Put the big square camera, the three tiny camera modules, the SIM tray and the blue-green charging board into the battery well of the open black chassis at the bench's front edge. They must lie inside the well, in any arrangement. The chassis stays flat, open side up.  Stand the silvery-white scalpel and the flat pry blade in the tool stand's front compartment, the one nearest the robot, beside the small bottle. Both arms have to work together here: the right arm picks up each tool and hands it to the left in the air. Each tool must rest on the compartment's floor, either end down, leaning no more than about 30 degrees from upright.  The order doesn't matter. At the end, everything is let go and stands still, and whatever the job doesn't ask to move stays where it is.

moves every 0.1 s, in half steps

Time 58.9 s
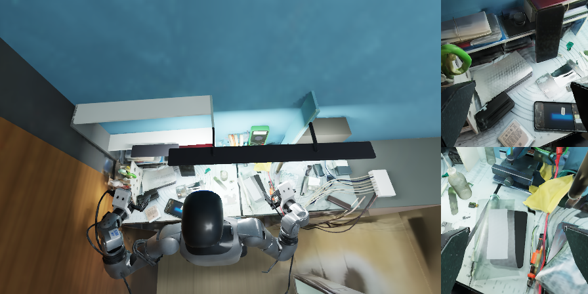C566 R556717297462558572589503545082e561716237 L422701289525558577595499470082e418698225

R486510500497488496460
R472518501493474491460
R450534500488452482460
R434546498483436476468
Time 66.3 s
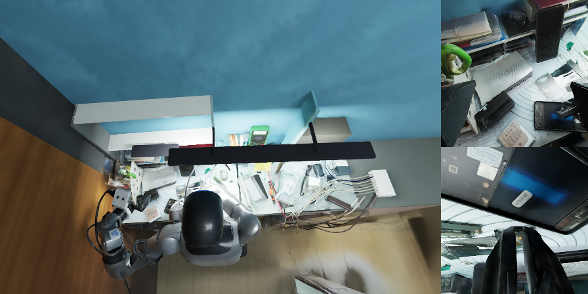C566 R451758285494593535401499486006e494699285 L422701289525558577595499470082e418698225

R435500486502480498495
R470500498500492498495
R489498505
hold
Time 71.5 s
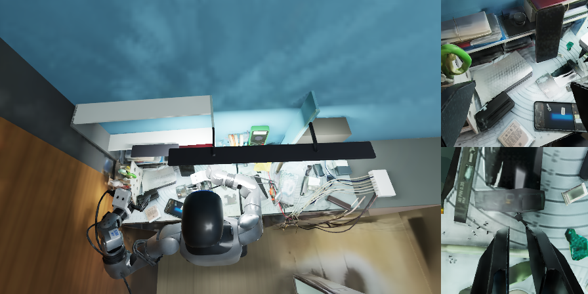C566 R482759313474596491469500595014e531710295 L422701289525558577595499470082e418698225

R494520503
R500518500
R504514498
R502512496
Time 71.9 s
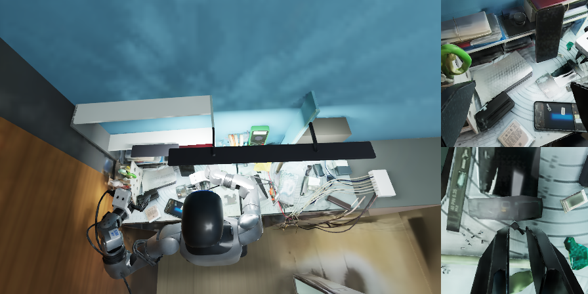C566 R480761313473596491469500595014e529711294 L422701289525558577595499470082e418698225

R504512497
R502512496
R502512496
R502512496
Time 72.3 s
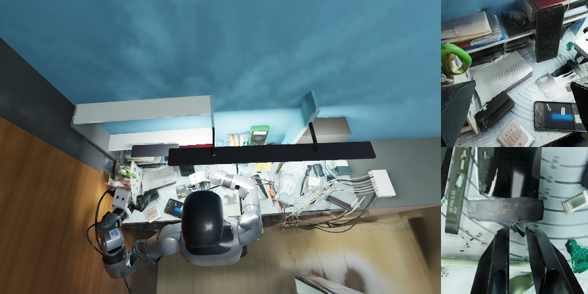C566 R480762313473596491469500595014e529711294 L422701289525558577595499470082e418698225

R504514497
R504514497
R504512498
R504510498
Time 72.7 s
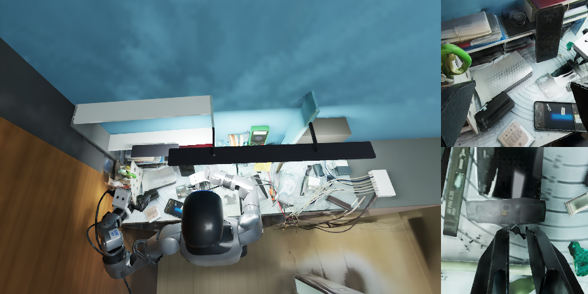C566 R480763313473596491469500595014e528712294 L422701289525558577595499470082e418698225

R504508498
R504508497
R504508497
R504508497
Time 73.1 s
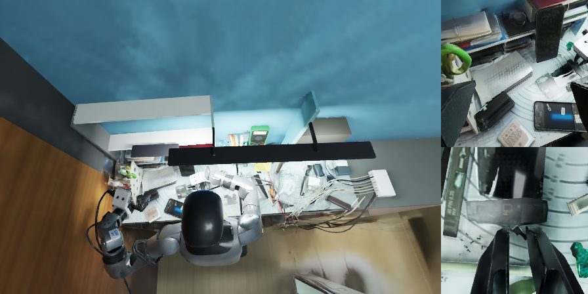C566 R480763313473596491469501595014e528712294 L422701289525558577595499470082e418698225

R502504500
hold
hold
hold
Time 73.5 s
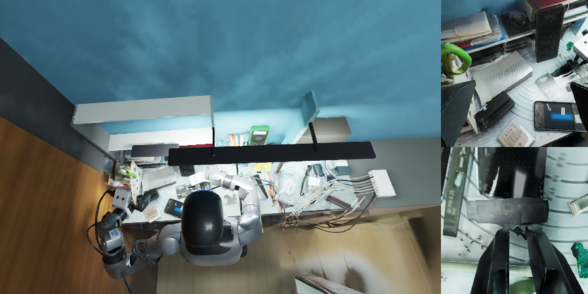C566 R480764313474596491469501595014e528712294 L422701289525558577595499470082e418698225

R502502500500500500486
R502502500500500500486
R502502500500500500493
R502502500500500498493
R502502500500500498493
R504502500
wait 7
R506484501
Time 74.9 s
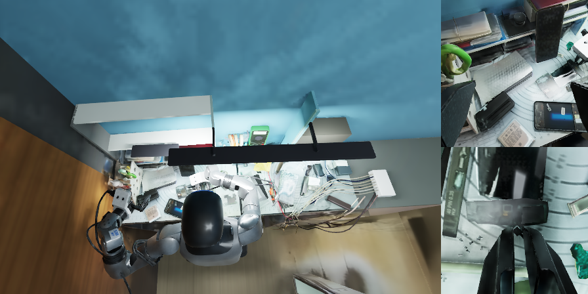C566 R480764313474596491469500595008e528711294 L422701289525558577595499470082e418698225

R510466501500498498493
R486462482507476495493
R458468463511456493493
R440484446518438488493
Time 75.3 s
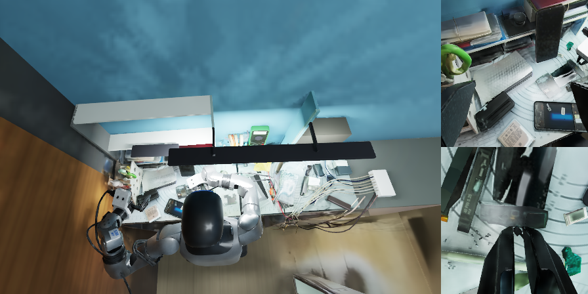C566 R477759309479597492454497589008e526709296 L422701289525558577595499470082e418698225

R435494440520428486493
R431500437520424484493
R433502437520424482493
R437502442523426481493
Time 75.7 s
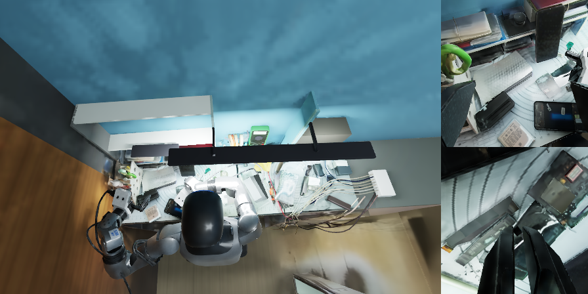C566 R464758297490599497418494557008e512705295 L422701289525558577595499470082e418698225

R436504444523426481493
R440504448520432482493
R447504455518438484493
R463502471516456488493
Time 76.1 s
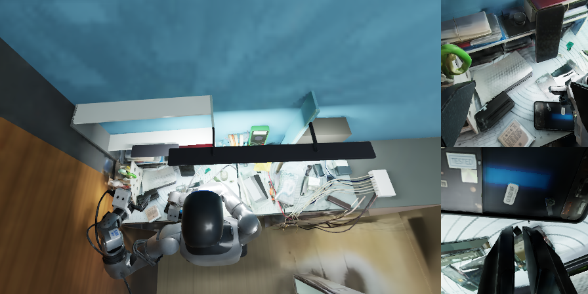C566 R452758287498600507402497518008e498701288 L422701289525558577595499470082e418698225

R474502481511468491493
R489502493505484495493
R498500502502494496493
hold
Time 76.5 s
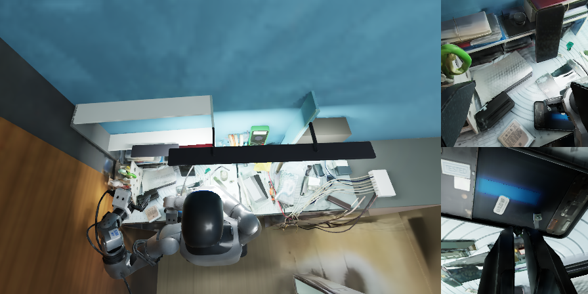C566 R450758285500599510400499508008e494701285 L422701289525558577595499470082e418698225

hold
hold
R500510498
R501520494
R501522494
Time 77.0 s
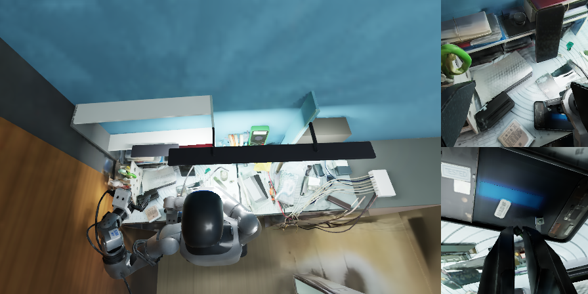C566 R450760285501599511400500508008e493701284 L422701289525558577595499470082e418698225

R500518498
R500512500
R500510498
R500508498
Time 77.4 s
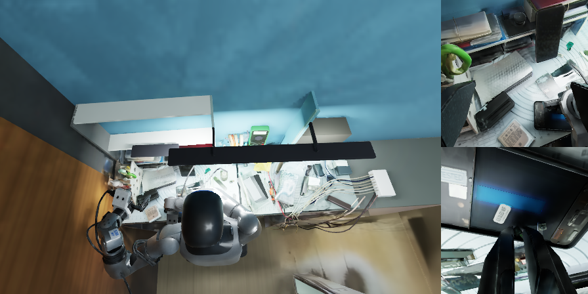C566 R450762285501599511400500508008e493702283 L422701289525558577595499470082e418698225

R500506498
R500504498498498500514
R500502496498498500508
R500502496
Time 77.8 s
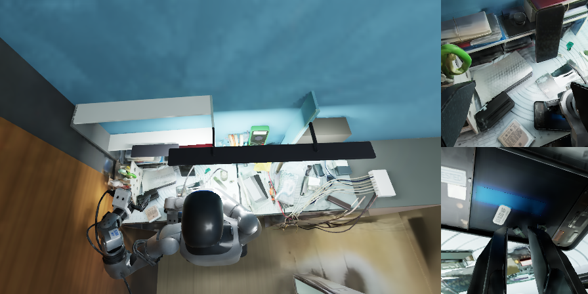C566 R450762285501599511400500507016e493702283 L422701289525558577595499470082e418698225

hold
hold
hold
R504480502
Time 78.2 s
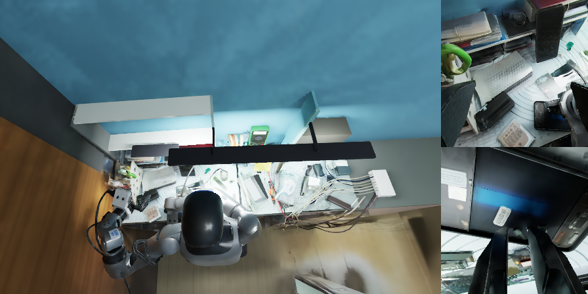C566 R450762285501599511400500507016e494702284 L422701289525558577595499470082e418698225

R505460507
R531462540506498501500
R558478571512500501500
R579492598516496500524
